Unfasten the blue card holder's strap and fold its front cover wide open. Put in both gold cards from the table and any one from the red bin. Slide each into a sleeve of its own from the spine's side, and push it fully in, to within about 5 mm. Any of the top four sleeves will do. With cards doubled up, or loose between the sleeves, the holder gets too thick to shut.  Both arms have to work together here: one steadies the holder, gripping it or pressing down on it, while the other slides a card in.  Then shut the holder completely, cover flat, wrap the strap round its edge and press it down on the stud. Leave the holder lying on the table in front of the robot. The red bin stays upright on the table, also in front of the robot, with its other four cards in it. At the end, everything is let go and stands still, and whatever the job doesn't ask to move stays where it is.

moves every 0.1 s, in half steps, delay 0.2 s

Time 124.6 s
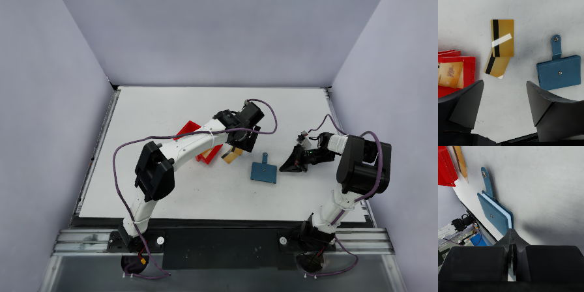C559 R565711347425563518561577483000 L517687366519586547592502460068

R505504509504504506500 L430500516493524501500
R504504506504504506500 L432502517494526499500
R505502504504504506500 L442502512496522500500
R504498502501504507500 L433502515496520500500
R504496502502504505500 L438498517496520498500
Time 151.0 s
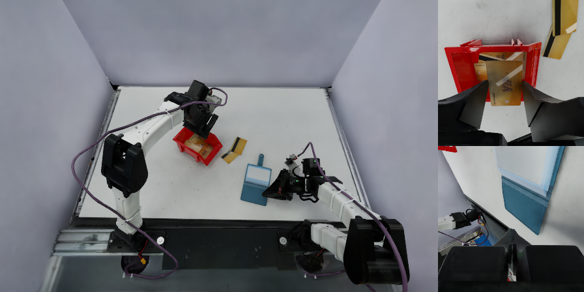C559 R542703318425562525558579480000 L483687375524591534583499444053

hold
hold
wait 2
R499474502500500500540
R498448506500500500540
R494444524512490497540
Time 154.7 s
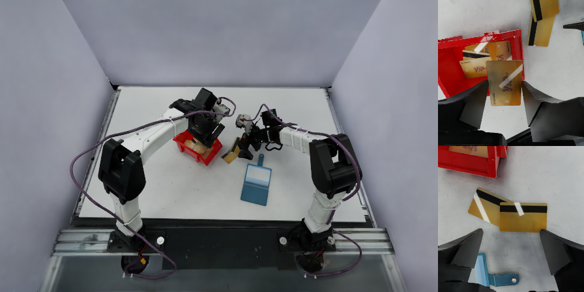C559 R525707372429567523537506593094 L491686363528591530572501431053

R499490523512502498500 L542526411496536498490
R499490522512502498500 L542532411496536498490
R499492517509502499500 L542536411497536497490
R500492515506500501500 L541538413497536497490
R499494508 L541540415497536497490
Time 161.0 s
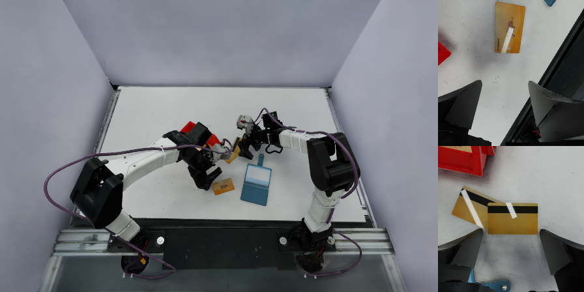C559 R526710376430565529539500592094 L488697327545589495540475412074

L500476504504500495500
L505488504
L503496503
L503498503
L503498503
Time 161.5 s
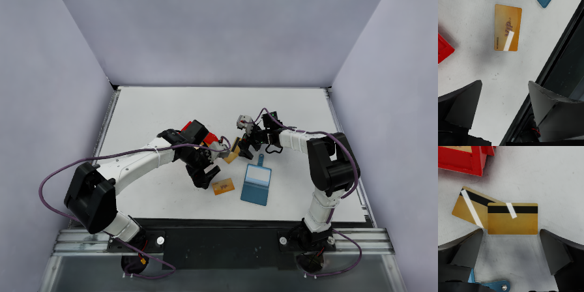C559 R526710376430565529539500592094 L488693327547588497539476411074

L503500503
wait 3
R500502500
R502506501
R502510501
R504512502
R503510503
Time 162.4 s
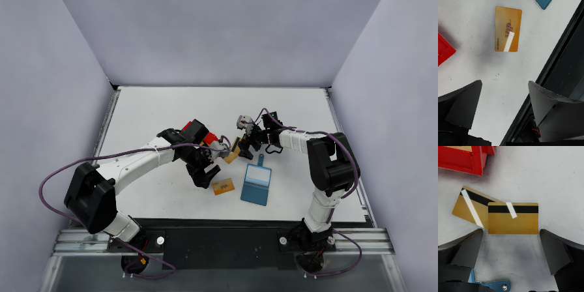C559 R526711375430565529538500592094 L488692328547588497539476411074

R500508504
R499508506
R498508504
R498508504
R498508504
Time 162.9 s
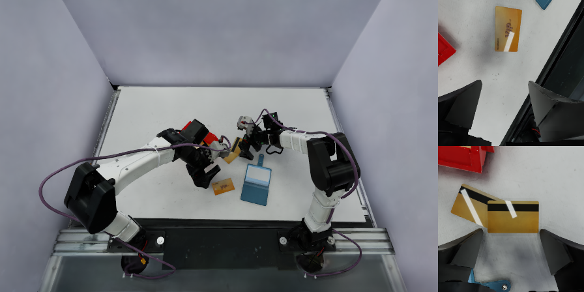C559 R527711376430565529539500592094 L488692328547588497539476411074

R499508502
R499508502
R500508500
R501508498
R499504497
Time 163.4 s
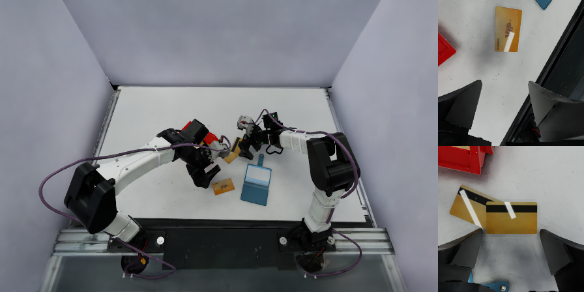C559 R527711376430565530539499592094 L488692328548588497539476411074

R498500499
hold
R496502500
R496502500
R495506502
R496510500
R496510500
R498510499
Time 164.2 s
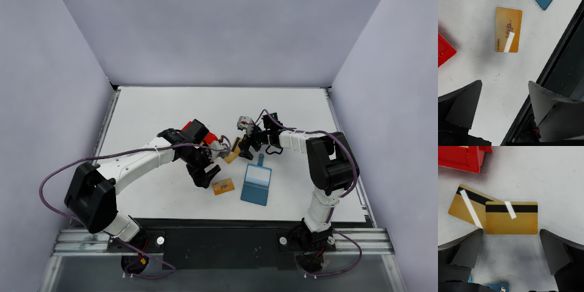C559 R526712376430564530538499592094 L488692328548588497539476411074

R501512498
R502512496
R502512496
R502512496
R503512497
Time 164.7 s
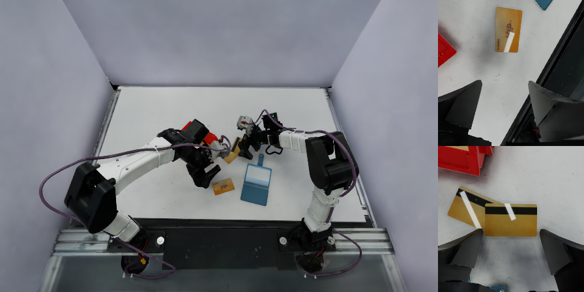C559 R526712377429564530538499593094 L488692328548588497539476411074

R503512497
R506510496
R509508495
R509508495
R509508495
R507508494
R505508493
R505508493
R505508493
R507506494
R505506493
R505498493
R506490492
R506494492
R503498493
R503504493
R503508493
R503506493
R505508493
R505506493
R505506493
R503506493
R503506493
R505506493
R505508493
R503498493
R503490493
R503486493
R504482495
R504482495
R504482495
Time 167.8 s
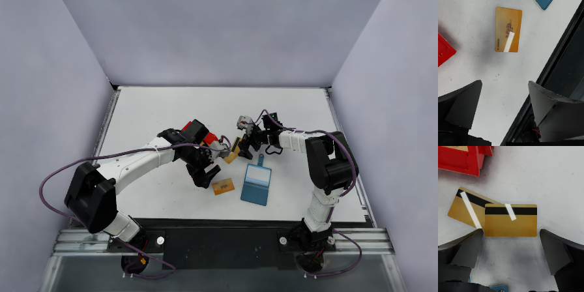C559 R526712377429564530538500592094 L488692328548588497539476411074

R503486497
R503492497
R502496496
R502500496
R502504496
R503506497
R503506497
R503506497
R502506496
R502506496
R502506496
R503506497
R503506497
R503506497
R504506495498500499479
R504506495498500499479
R502506494498500499484
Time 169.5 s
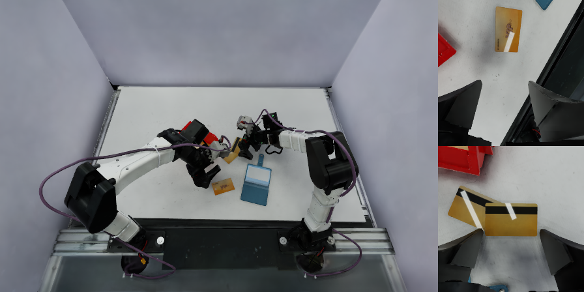C559 R526712377429564529538500592089 L488692328548588497539476411074

R502506494498500499489
R502506494498500499489
R502506494498500499489
R502506494
R502504494
R502506494
R502506494
R502488494 L500500500500500500460
R502470494 L500500500500500500460
R502454494 L500500500500500500460
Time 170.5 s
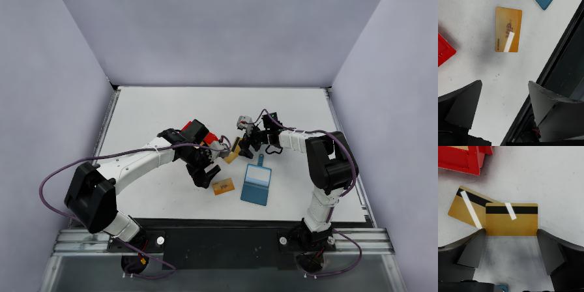C559 R526712377429564529538500593084 L488692328548588497539476411063

R502436494 L500500500500500500464
R501424492 L500500500500500500469
R499412493 L500500500500500500487
R496408489507510503490
R494402489511520505490
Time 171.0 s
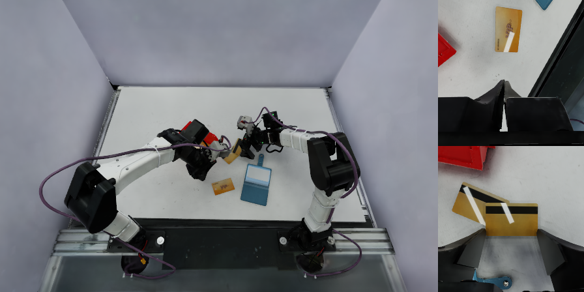C559 R528711373432569526539504592084 L488692328548588497539476411000

R494408478513536506490
R491424459508546506490
R490438452508552508490
R491442459509558508490
R495440465513560510490
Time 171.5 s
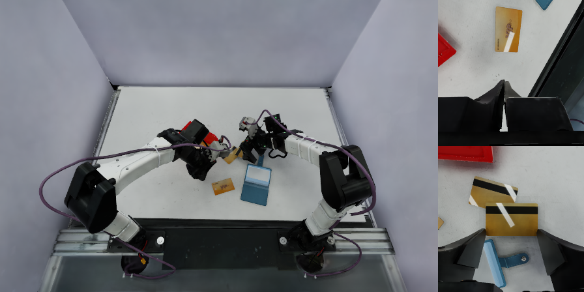C559 R530704363442573535555503584084 L488692328548588497539476411000

R494440467513562510490
R494440467515564511490
R494442467515566511490
R499446462512566512490
R504450460511568511490
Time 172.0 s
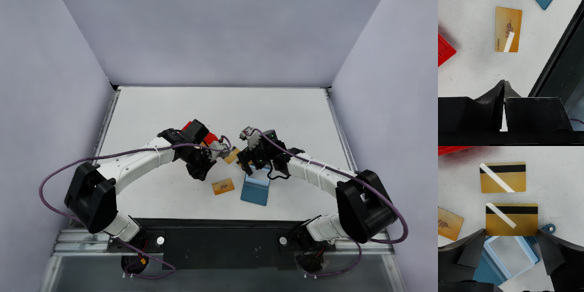C559 R531702350459575551578500563084 L488692328548588497539476411000

R509458454509570510490
R511462448507570509490
R513468454507564509490 L524502515491498496500
R517468461507560509490 L550504530483494493500
R516470468507556509490 L576504546474490489500
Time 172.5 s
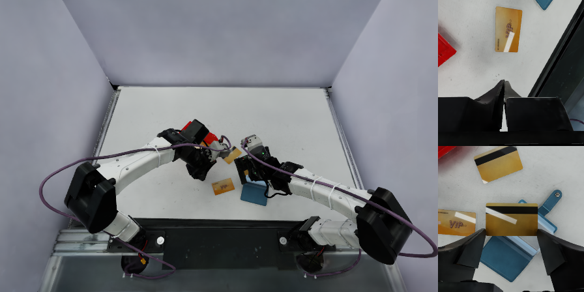C559 R531699338479575563594497535084 L488693328547588497539476411000

R511468481509544510490 L569492538480490487500
R503462482511542511490 L572482535477490482500
R498456484512542514490 L573478533476488481500
R492452477513544514490 L588478544470486478500
R491456485513536514490 L566484533474488485500
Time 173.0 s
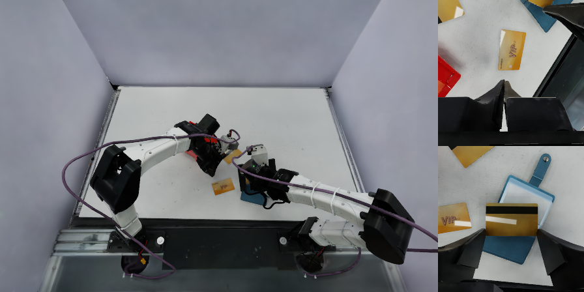C559 R535701330497577564599493512084 L500696336550586489543464417000

R496464485511538511490 L563486527470488485500
R501468483509540510490 L564482528468488484500
R497466477509544510490 L581478539467486481500
R494466482511536511490 L564482529472490484500
R498476488511530511490 L560484523468488484500
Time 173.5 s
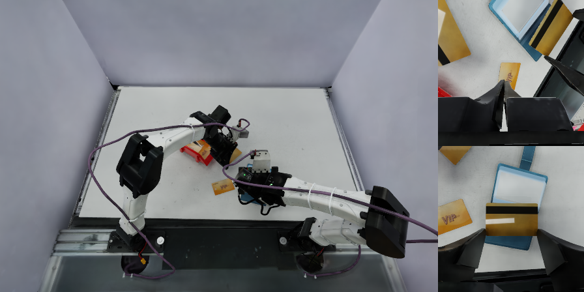C559 R536699324509577564600493494084 L514698345557580481546450426000

R499484493511526511490 L562482522465488485500
R495490496511522511490 L575480534464486482500
R492488499511516511490 L553482523470490485500
R491498505509512510490 L540492504474494489500
R492504509509508510490 L532494496480496491500
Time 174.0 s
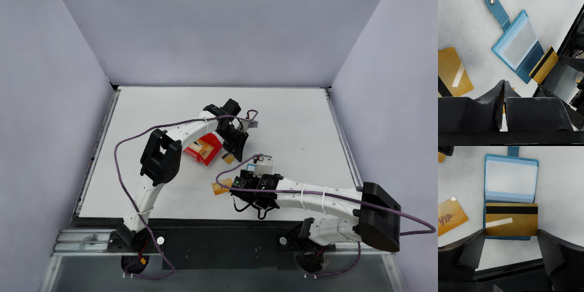C559 R537700320517577562598493481084 L527701353564573474547437438000

R492514509508506508490 L539492501486498492500
R492510509509506508490 L534492502491498492500
R486498512511506511490 L530494496492500492500
R484488513510504513490 L526494489492502492500
R486484513510504513490 L530492491495502491500
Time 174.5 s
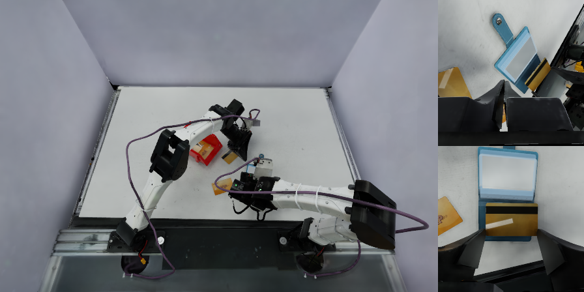C559 R537704320519577561598492480084 L531704354565571472549433444000

R488486512511504511490 L532494492498504490500
R489486511509504508490 L532494492498504490500
R494486508508504508490 L533490494500504489500
R496488505505502504490 L534490497500504489500
R497490503 L529486497500502489500
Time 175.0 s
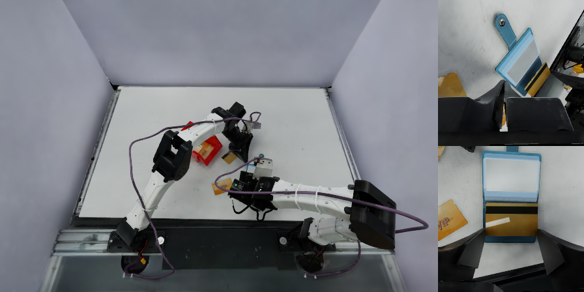C559 R536704321518576563597496478084 L532707353564571470550432446000

R497496501 L527482498500502489500
L522480499500502489500
L520480498500504489500
L519480495500504489500
L519480495499504491500
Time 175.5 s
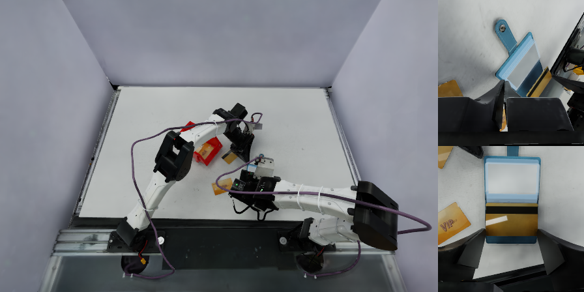C559 R536703321517575564597498477084 L534708354564571471550432446000

L517482496499504491500
L514484497501502494500
L506492496
hold
hold
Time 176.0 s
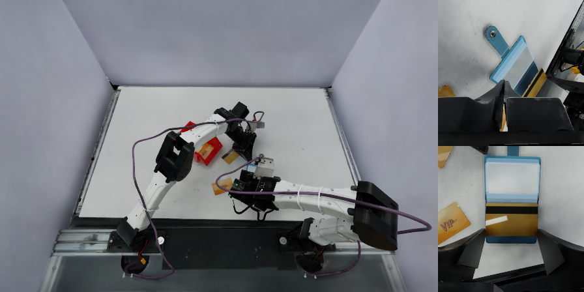C559 R536703321517575564597498477084 L536706353567568470546430445000

hold
hold
hold
hold
hold
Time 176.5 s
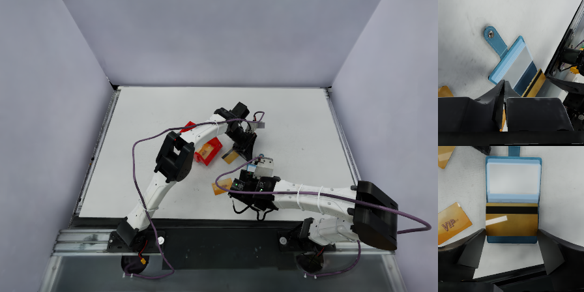C559 R535703322517575564597498477084 L536706353567568470546430445000

hold
R502506505 L499512502500502500500
R503512512497500501490 L499524502
R506518518497502501490 L499532502
R507524520 L498538504
R507524514 L496536500
R506520507 L494538498
R506518501 L494538498
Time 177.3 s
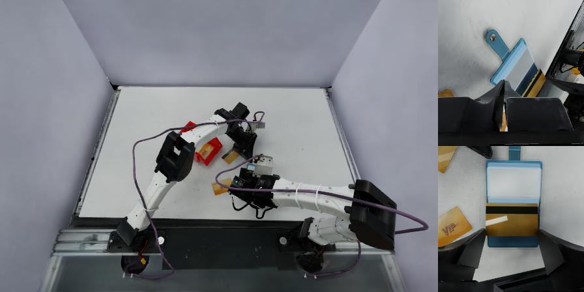C559 R535703324517575564597498476084 L537708354567568470546430445000

R510518498494500499490 L494534498
R511518496494500499490 L494536498
R511518496494502499490 L494538498
R509516495 L494536498
R503510497 L494532498
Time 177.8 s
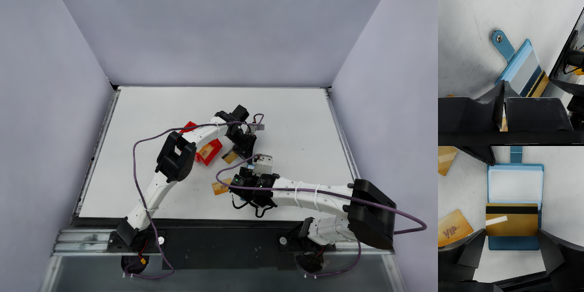C559 R536704325517575564597498477084 L537711354567568470546430445000

R501506498 L493526497
L493522497
L493522497
L493522497
L493522497
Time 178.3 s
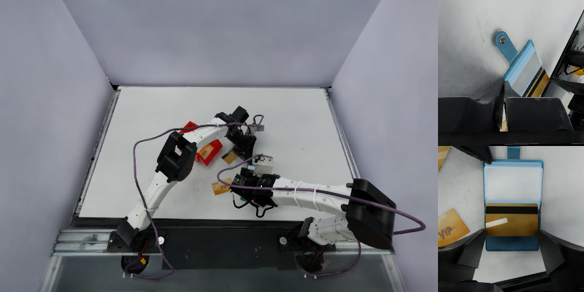C559 R536706324517576562597498476084 L537712354568567470545430445000

L492522499
L492522499
L492522499
L493520497
L493520497499502506500
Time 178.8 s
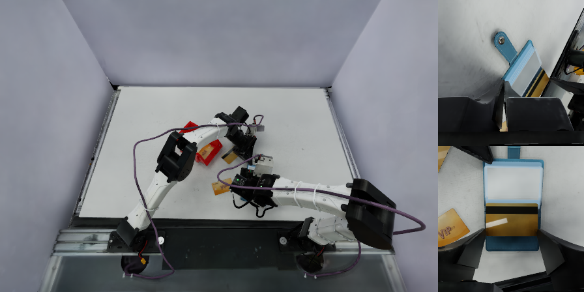C559 R536706324517576562597498476084 L537712353568566470544429445000

L491520496499502506500
L490520498499502506500
L490520498499500506500
L490520498499500508500
L489520500499500508500
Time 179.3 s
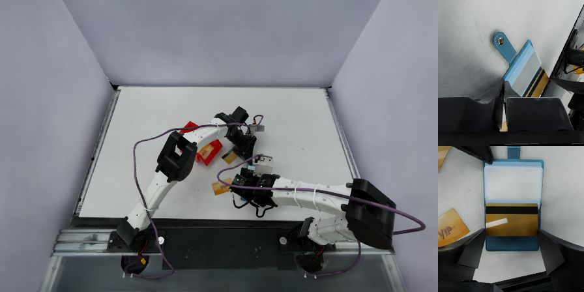C559 R536706324517576562597498476084 L537712353569565469543429445000

L489520500501500509500
R502504501 L489520500501500509500
R505508504 L489520500501500509500
R504510506503500499490 L490520498501500509500
R502512510 L489520500501500509500
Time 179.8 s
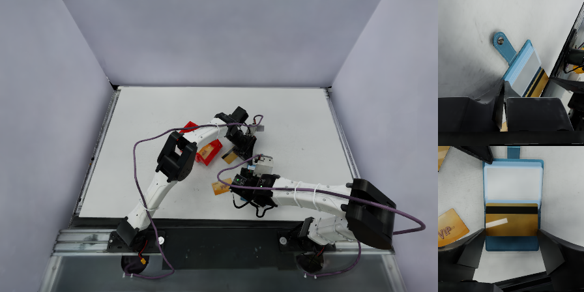C559 R537706324517576562597497476084 L538712353569565469542428445000

R499506508 L489520500501500509500
R497502507 L489520500501500509500
R497498507 L489518500501500509500
R495496507 L489520500501500509500
R498496506 L490520498501500509500
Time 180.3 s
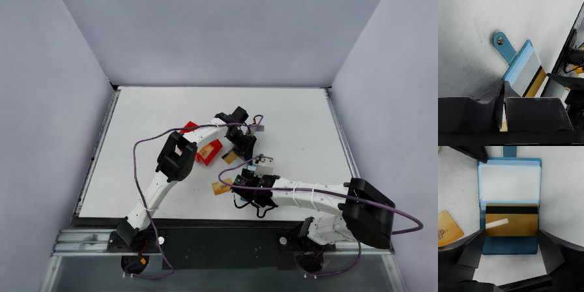C559 R537708325518576562597497476084 L538712353569565469542428445000

R498496506 L489520500501500509500
R498496506 L489520500501500509500
R498496504 L489520500501500509500
R500498504 L489520500501500509500
R500498504 L489520500501500509500
